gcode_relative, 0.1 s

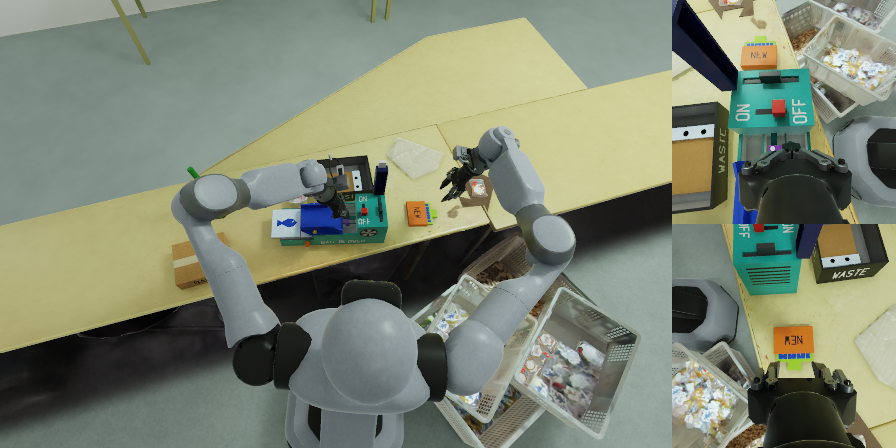R 619 -298 163, 2 29 -96, 100 3 3, 53. L 513 34 134, 4 -42 -91, -100 -9 0, 0. Camera -95 41 1249, 46 3 -89, 6 -100 0

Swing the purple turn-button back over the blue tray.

T1 G91 G1 X3.0 Y-5.3 Z-23.5 A-1.3 B0.1 C0.8 S53.6
T2 G91 G1 X0.4 Y-0.2 Z-9.3
